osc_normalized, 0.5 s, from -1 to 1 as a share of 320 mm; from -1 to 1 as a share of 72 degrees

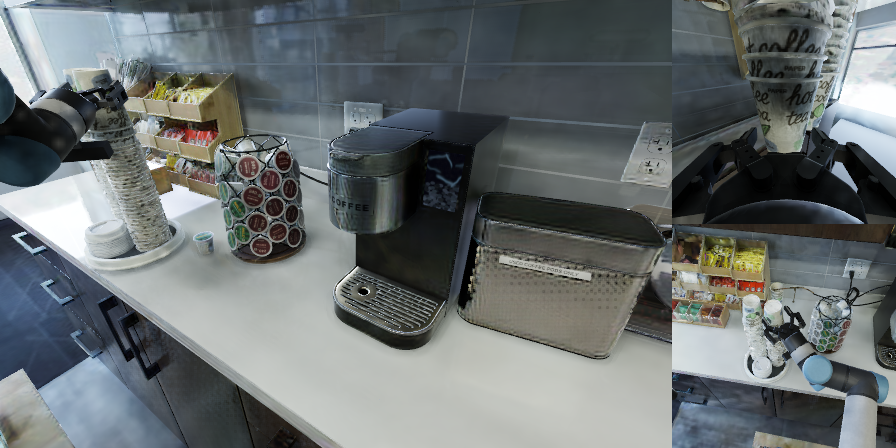R 461 268 399, 68 69 24, -71 70 0, 85. Camera 169 -544 457, 71 52 -48, 58 -81 -3

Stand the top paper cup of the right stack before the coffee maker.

[0.020, 0.019, 0.006, 0.000, 0.000, 0.000, -1.00]
